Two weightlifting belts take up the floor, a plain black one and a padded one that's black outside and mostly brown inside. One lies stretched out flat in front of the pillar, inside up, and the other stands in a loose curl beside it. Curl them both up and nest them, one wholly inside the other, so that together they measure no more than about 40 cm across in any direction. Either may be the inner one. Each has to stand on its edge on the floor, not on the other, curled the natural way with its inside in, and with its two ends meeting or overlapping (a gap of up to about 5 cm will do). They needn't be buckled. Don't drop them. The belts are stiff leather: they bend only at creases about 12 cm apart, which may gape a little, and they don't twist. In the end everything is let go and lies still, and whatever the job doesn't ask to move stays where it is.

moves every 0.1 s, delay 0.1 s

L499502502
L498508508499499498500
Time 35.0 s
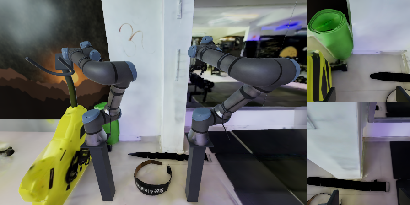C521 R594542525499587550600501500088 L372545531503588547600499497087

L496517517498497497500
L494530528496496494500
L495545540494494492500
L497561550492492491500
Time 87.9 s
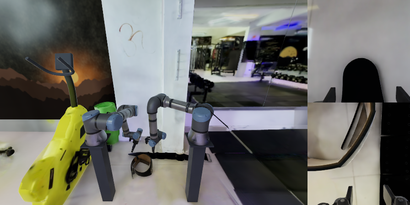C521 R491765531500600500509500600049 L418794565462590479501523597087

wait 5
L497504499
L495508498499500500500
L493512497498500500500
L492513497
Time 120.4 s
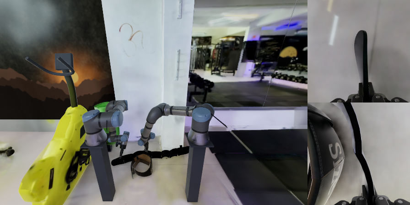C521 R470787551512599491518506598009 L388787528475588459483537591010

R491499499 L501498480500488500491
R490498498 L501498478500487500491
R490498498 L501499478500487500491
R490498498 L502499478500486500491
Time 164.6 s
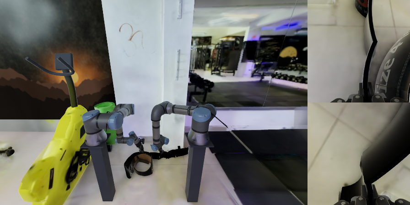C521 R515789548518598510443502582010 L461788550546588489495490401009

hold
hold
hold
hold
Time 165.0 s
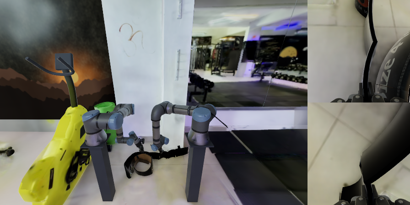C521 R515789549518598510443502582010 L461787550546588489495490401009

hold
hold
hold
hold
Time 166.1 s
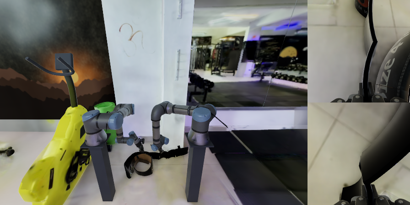C521 R515789548518598509448502585010 L461787550546588489495490401009

R503498492500518500491
R503499491500520500491
R503499492500520500491
R502499492500519500491
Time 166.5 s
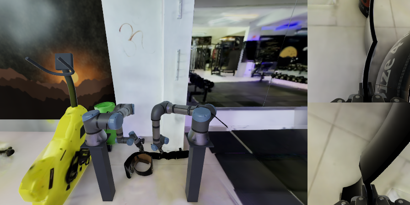C521 R516788546519598506463502593010 L461787550546588489495490401009

R502499492500520500491
R502499492500521500491
R502499493500520500491
R501499494500516500491
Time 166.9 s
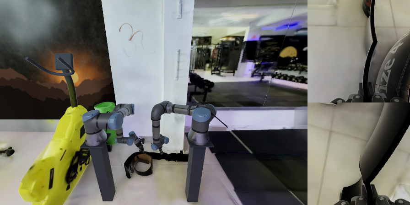C521 R516788544520598503477502597010 L461787550546588489495490401009

R501499495500515500491
R501499495500515500491
R501499495500515500491
R501499495500515500491
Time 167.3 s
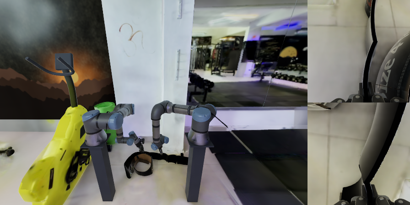C521 R517788543520598501490501599010 L461787550546588489495490401009

R500499496500511500491
R500499497500511500491
R500499497500511500491
R500499497500512500491
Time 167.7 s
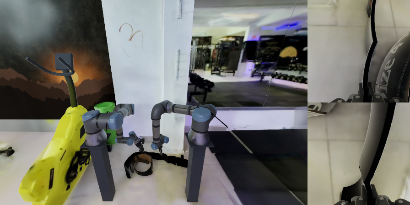C521 R517788542520598499500501600010 L461787550546588489495490401009

R500499496500513500491
R500499497500511500491
R500499497500512500491
R500499497500512500491
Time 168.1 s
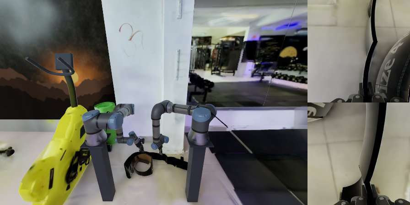C521 R517788541520598497510501600010 L461787550546588489495490401009

R500500496500513500491
R500500497500512500491
R499500497500512500491
R499500497499512500491
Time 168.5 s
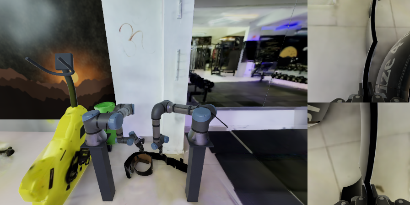C521 R517788540520598495520501598010 L461787550546588489495490401009

R499500498499509500491
R499500498499507500491
R500500499500504500491
hold
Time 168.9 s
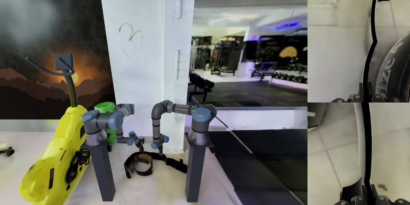C521 R517789540519598493527502596010 L461787550546588489495490401009

hold
hold
hold
hold
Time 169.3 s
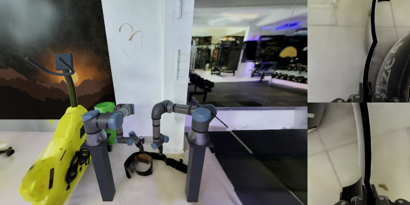C521 R517788540519598493528501596010 L461787550546588489495490401009

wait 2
R500500500500500500523
R500500500500500500523
R500499500500500500523
R500499500500500500523
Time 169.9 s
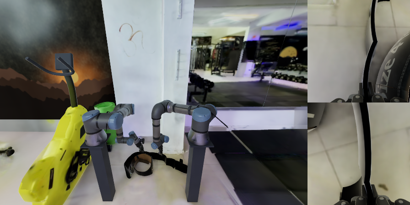C521 R517788540519598493528501596019 L461787550546588489495490401009

R497481500500500500514
R494463501
R507454487498502499500
R520450473497503498500
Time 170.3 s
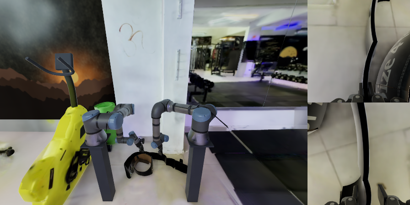C521 R516782540519598493528501596033 L461787550546588489495490401009

R526460469497503498506
R527471470497503498506
R524481474498503498506
R521487478498502499506
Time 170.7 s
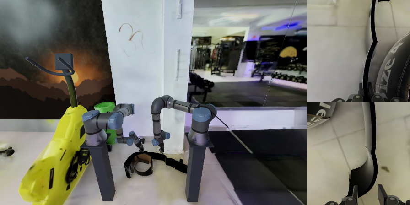C521 R522774533520597490531503595038 L461787550546588489495490401009

R519490480498502499500
R518492481
R517493483498502499500
R517494483
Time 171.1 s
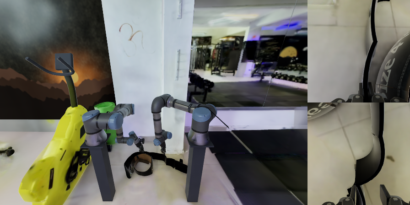C521 R526772529521597489532504595039 L461787550546588489495490401009

R518494484498502499500
R518494483498502499500
R519494483498502498500
R519494483498502498500
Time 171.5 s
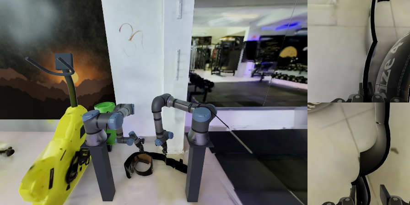C521 R530770525521597487533505594039 L461787550546588489495490401009

R519495483499502498500
R517495485
R518496485499502499506
R518496485499502499505
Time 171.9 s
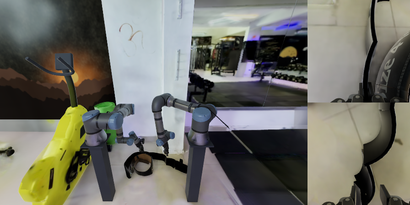C521 R534769521523596486535505594039 L461787550546588489495490401009

R519496485498502499505
R520496484498502499506
R521496484498502499500
R521496484498502499500
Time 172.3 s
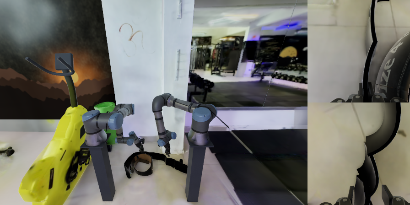C521 R538768518523596485536506593044 L461787550546588489495490401009

R518497486
R518498486498502499500
R519498486
R520499485498502499500
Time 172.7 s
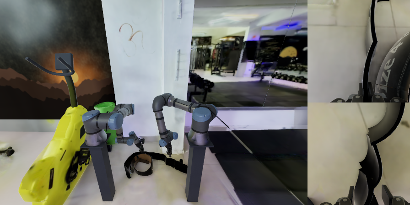C521 R542767515523596483537507593044 L461787550546588489495490401009

R522499484498502498500
R523499484498502498500
R523499484498502498500
R520500486498502498500
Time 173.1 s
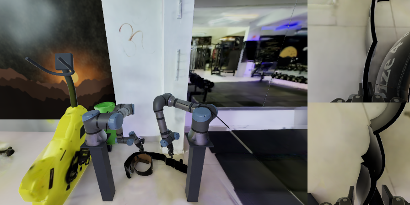C521 R547766512524595482539508592044 L461787550546588489495490401009

R521500486498502499500
R521501486498502499500
R522501486498502499500
R523501485498502499500
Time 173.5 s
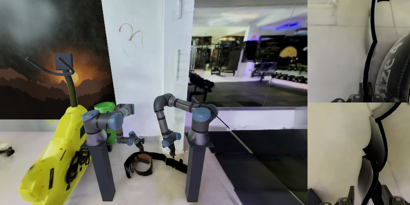C521 R551766510524595480540509591044 L461787550546588489495490401009

R524501485498502498500
R524501485498502498500
R521501487
R521502487
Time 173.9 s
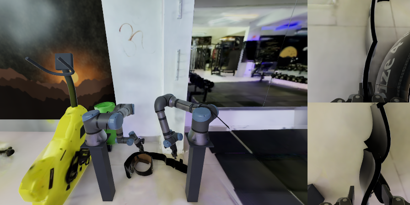C521 R556766507525594479542509590044 L461787550546588489495490401009

R522502487499502499500
R523503487498502499500
R524503486498502498500
R524503486498502498500
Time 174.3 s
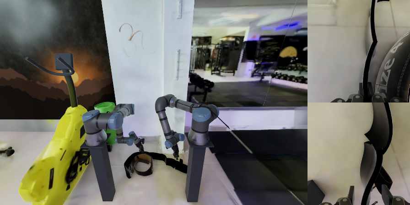C521 R561767504525594478543510590044 L461787550546588489495490401009

R523502487498502498500
R522502488
R517502490
R516502491
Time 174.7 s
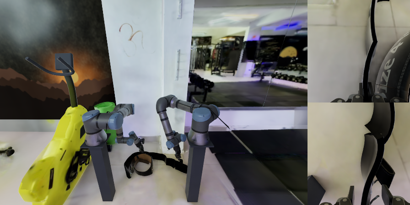C521 R565767502526594476544510589044 L461787550546588489495490401009

R515502491
R515502491499501499500
R514502491
R514502492
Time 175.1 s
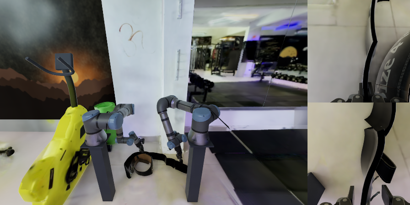C521 R568767500526593476545510589044 L461787550546588489495490401009

R513502492498501499500
R512502493
R511501493
R511501493
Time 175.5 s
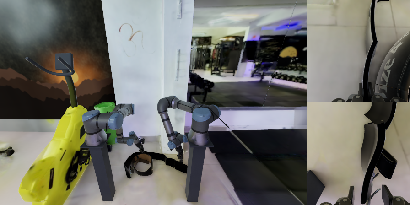C521 R570768499526593475546511588044 L461787550546588489495490401009

R510501494
R509501494
R508501495499501499500
R508501495
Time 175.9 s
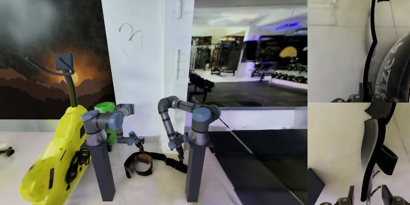C521 R572768499526593474546511588044 L461787550546588489495490401009

R507501495
R507501495
R507501494
R507501495
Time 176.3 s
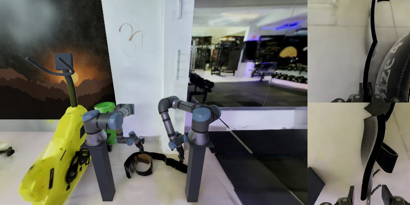C521 R573768498527593474546511588044 L461787550546588489495490401009

R507501495
R507501495
R507501495
R506501495
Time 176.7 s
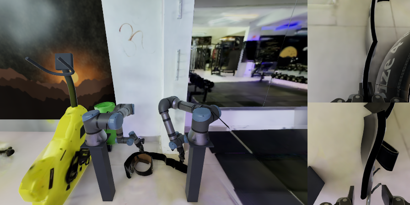C521 R574768498527593474547511588044 L461787550546588489495490401009

R506501495
R506501495499501499500
R505501496
R505501496
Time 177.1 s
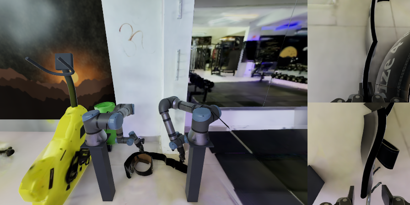C521 R575768497527593474547511588044 L461787550546588489495490401009

R504501496
R503501497
R503501497
R502501498
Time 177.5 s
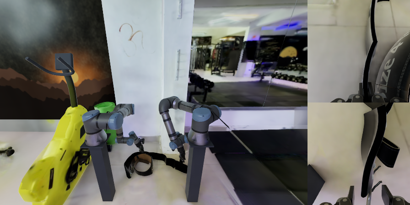C521 R576768497527592473547511587044 L461787550546588489495490401009

R501500498
R501500499
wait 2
R501505499500502500500
R502511498500504500500
R503517497500506500500
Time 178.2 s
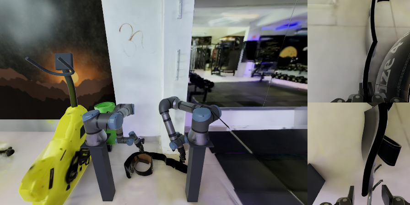C521 R576769496527592473548512587044 L461787550546588489495490401009

R504520497500507500500
R503516497500505500500
R503516497500505500494
R503515497500504501494
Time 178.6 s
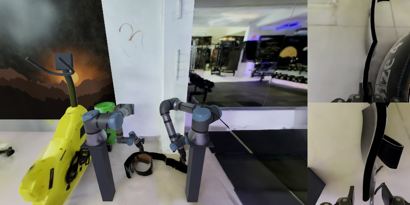C521 R577773495526592471552511584044 L461787550546588489495490401009

R503515497500504501494
R503515497500504501490
R503514497500503500500
R502513497500503500500
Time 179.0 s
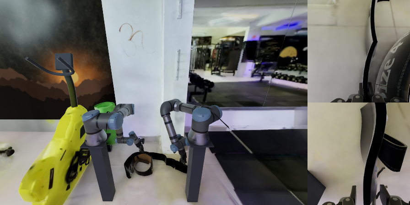C521 R578777494525592470555512583039 L461787550546588489495490401009

R502511498
R501510498
R501509498
R501509498
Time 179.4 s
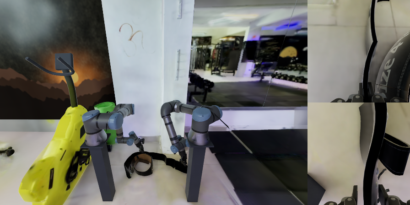C521 R579779494524592470556512582035 L461787550546588489495490401009

R501508498
R501508499
R501507499
R501506499
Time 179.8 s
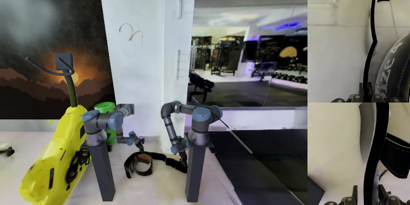C521 R579781493524592470557512582035 L461787550546588489495490401009

R500506499
R500505499
R500505499
R500504500
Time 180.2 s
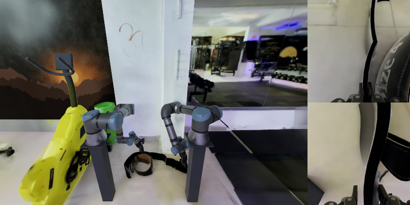C521 R580783492524592470557512582035 L461787550546588489495490401009

R500504500
R500504500
R500504500
R500504500
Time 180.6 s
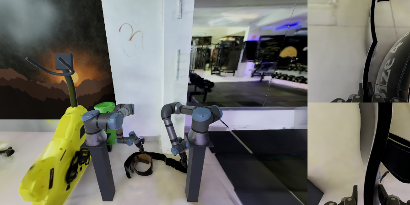C521 R580784492524592470557512582035 L461787550546588489495490401009

R500504500
R500504500
R500503500
R500502500
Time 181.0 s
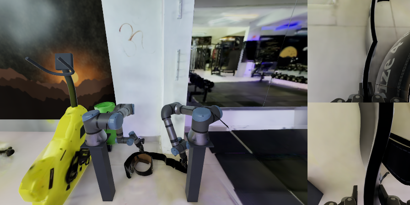C521 R580784492524592470557512582035 L461787550546588489495490401009

hold
hold
R499500501
R499499501500500500466
R499499500500500500466
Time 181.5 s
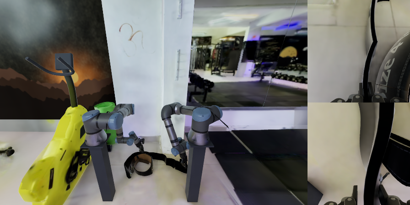C521 R580785492524592470557512582035 L461787550546588489495490401009

R499499500500500500466
hold
R499499500500500500480
R499499500500500500483
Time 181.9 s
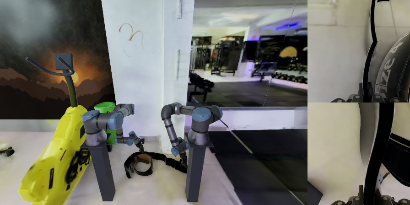C521 R580785492524592470557512582018 L461787550546588489495490401009

R499499500500500500483
R500500501500500500483
R500500501
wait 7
R496501495500505500490
R493502490500509500490
R489503485500513500490
R489503483500513500490
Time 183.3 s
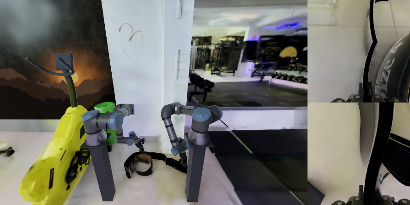C521 R579785491522592469561512578018 L461787550546588489495490401009

R488502481500515500490
R500500500500500500490
hold
R503499503500497500490
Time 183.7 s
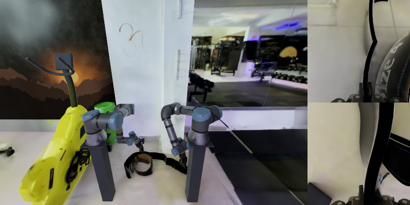C521 R578785490521592468564511576018 L461787550546588489495490401009

R503499503500497500490
R502499502
R502499501
hold
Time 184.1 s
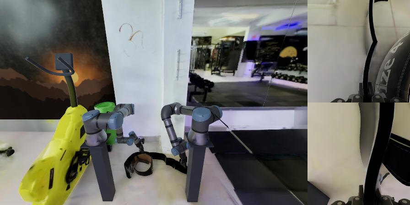C521 R578785491522592469562511577018 L461787550546588489495490401009

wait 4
R500498499
R500497499
R502496495500506500490
R503497492500513500490
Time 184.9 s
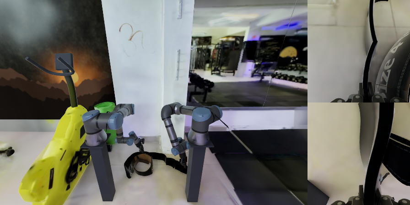C521 R579784491522592469562511577018 L461787550546588489495490401009

R499498488500516500490
R495499485500518500490
R490499483500518500490
R489500482500516500490
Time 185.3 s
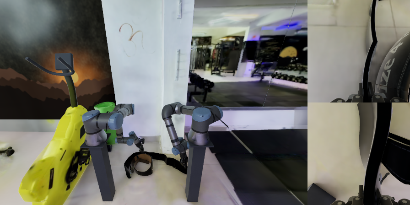C521 R578783488517593467572511568018 L461787550546588489495490401009

R487500481499516499490
R485501481499516499490
R484501481499516499490
R485501483499515500490
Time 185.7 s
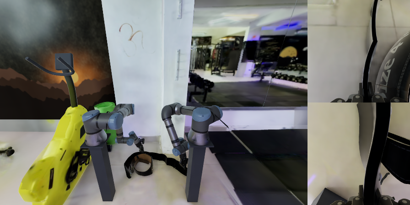C521 R574783484512593464582511557018 L461787550546588489495490401009

R484501483500515500490
R483501483500516500490
R482501483500516500490
R483500485500515500490
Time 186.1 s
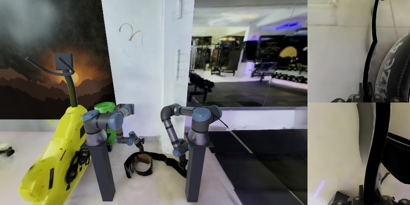C521 R570783481508593463588511547018 L461787550546588489495490401009

R483500485500515500490
R482500486499516500490
R481501485499517500490
R482501487499515500490
